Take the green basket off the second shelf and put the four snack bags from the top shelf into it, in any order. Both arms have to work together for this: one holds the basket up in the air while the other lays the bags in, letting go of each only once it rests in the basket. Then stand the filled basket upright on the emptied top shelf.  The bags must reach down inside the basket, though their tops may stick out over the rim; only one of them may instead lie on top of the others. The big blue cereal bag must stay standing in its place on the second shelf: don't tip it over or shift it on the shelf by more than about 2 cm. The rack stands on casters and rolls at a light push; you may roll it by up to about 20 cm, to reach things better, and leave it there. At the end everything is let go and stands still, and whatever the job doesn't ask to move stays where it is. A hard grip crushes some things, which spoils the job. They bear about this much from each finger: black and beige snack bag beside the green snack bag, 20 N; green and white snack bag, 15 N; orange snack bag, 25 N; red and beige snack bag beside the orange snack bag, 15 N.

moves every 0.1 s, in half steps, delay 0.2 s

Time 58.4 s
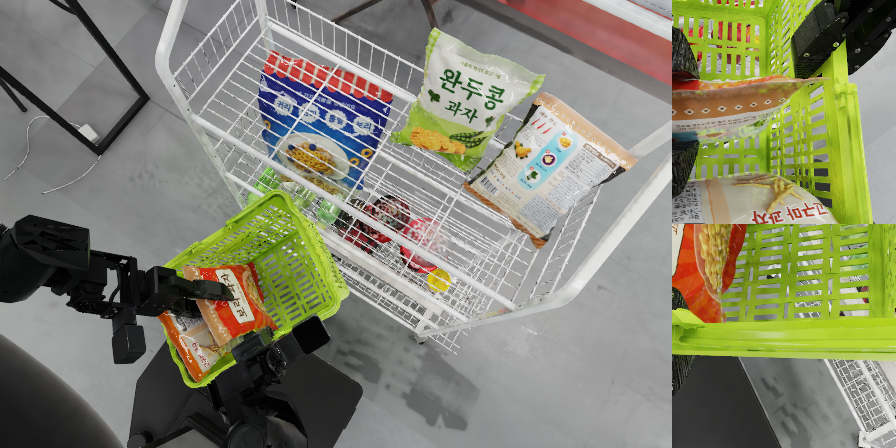C573 R469723255501597524552520417007e501621169 L445720271567574495430560461040e350605297

L507510510
L507510510
L500500500
R496498502 L500500500
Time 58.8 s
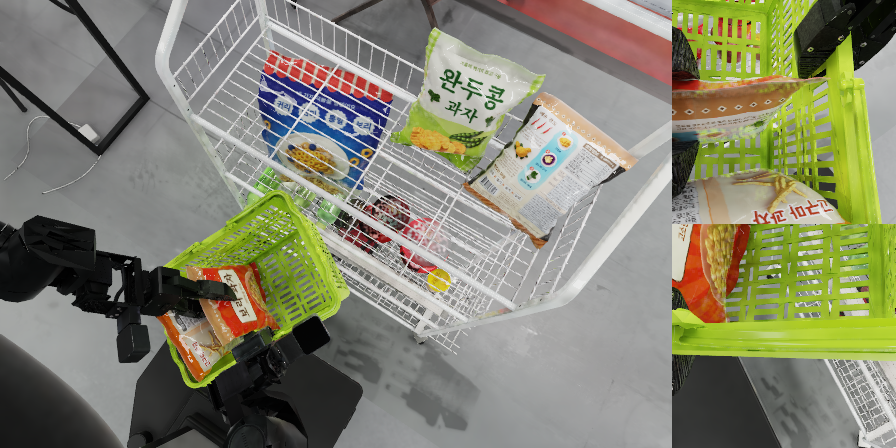C573 R469723255502597524552519417007e501621169 L446722272567574494430560461040e351606296

R496498502
R496498502
R496498502
R496498502
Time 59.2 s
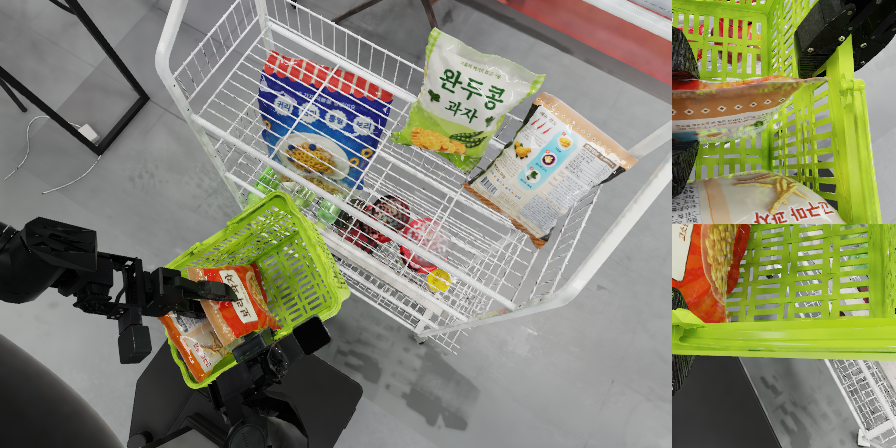C573 R469723255502597524552520417007e501621169 L446722271567574495431561461040e351606296

R496498502 L501500502500500500522
L500500500498500501522
L498500501498500501517
R504500503 L498502501500500500507
R506500503
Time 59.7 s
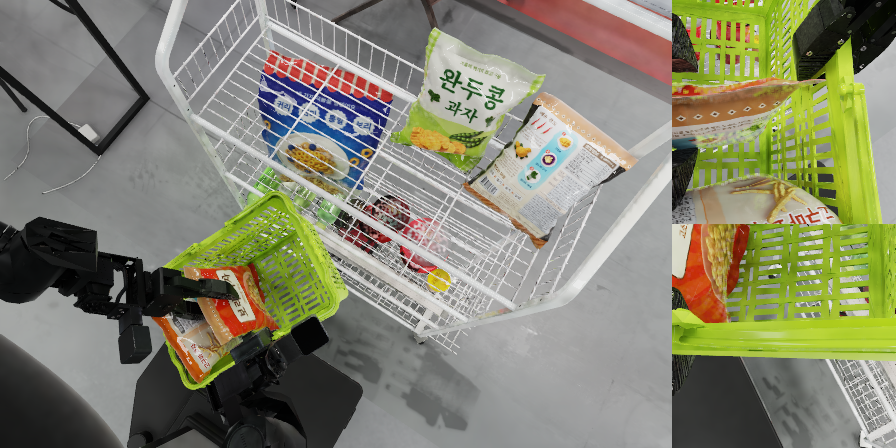C573 R468723255501597524553520417007e501621169 L447722272567574495431561461060e351606296

R505500502
R504500503
R504500503
R504500503
R504500503
L497498499
L497496499
L490486498
L483476498
